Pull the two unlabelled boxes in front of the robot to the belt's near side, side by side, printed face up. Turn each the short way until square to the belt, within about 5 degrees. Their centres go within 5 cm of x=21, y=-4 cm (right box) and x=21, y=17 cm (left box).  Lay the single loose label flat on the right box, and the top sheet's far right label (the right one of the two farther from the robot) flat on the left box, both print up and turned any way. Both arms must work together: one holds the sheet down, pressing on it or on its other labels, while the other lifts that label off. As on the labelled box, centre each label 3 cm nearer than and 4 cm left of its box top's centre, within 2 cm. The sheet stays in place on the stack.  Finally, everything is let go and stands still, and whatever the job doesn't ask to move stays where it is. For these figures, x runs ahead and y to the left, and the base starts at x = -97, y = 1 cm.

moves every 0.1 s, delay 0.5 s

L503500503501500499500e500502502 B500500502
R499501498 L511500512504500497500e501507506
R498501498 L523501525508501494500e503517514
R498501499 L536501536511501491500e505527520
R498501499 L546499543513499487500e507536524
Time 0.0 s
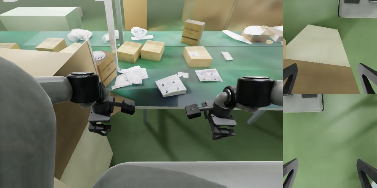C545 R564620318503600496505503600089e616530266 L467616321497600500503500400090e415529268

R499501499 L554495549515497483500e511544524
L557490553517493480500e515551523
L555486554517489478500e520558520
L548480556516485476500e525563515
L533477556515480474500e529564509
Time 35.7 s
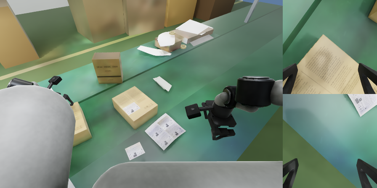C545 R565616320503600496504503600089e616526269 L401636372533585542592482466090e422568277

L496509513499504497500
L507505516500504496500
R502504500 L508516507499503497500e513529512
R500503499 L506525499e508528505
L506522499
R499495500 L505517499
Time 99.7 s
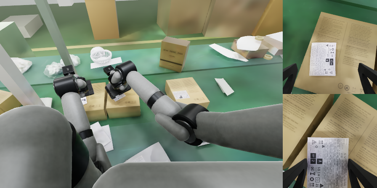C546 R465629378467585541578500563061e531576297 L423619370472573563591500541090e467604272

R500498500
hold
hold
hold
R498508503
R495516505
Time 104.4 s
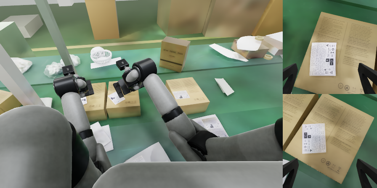C546 R482616371466580550583500556088e541593286 L423619370472573563591500541090e467604272

R506503495
R506502496
R504502496
R502502497e497502495
R501503497e496502495
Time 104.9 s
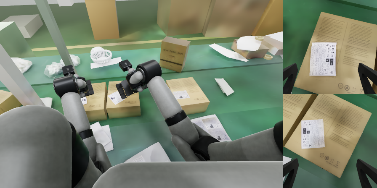C546 R484616369466579551583500555088e542595284 L423619370472573563591500541090e467604272

R499503496
R497500497
R498500497
hold
hold
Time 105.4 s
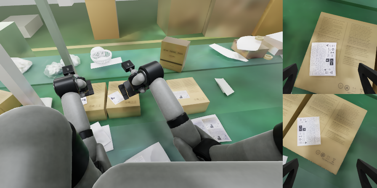C546 R487617369468579552584498554088e543596283 L423619370472573563591500541090e467604272

hold
hold
hold
hold
hold
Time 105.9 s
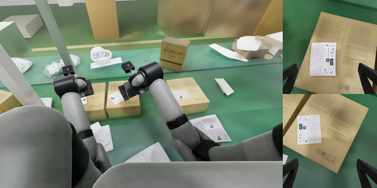C546 R486617369468580551584499555088e543596282 L423619370472573563591500541090e467604272

hold
hold
hold
hold
hold
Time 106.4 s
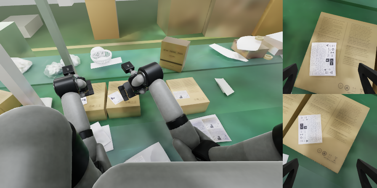C546 R486617368467580551584500555088e543596282 L423619370472573563591500541090e467604272

hold
hold
hold
hold
hold
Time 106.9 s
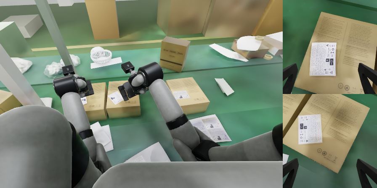C546 R486617368467580551584500555088e543596282 L423619370472573563591500541090e467604272

done
